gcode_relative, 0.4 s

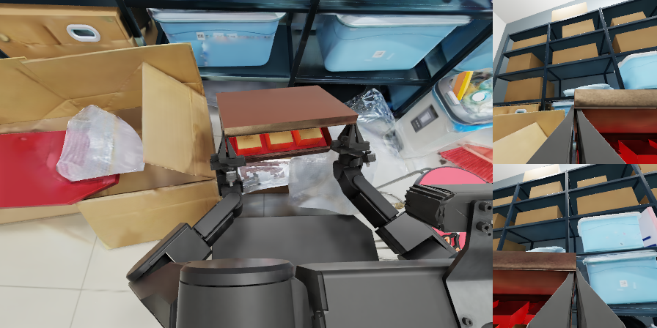R 432 -148 537, 73 7 68, 15 -99 -7, 3. L 372 240 566, 73 7 68, 15 -99 -7, 3. Camera 69 194 1091, 38 -2 -93, -2 -100 2

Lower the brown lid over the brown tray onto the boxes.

T1 G91 G1 X-13.7 Y-1.5 Z-31.4 A0.0 B0.8 C0.0 S0.0
T2 G91 G1 X-15.1 Y0.0 Z-32.9 A-0.6 B1.0 C-0.2 S0.7
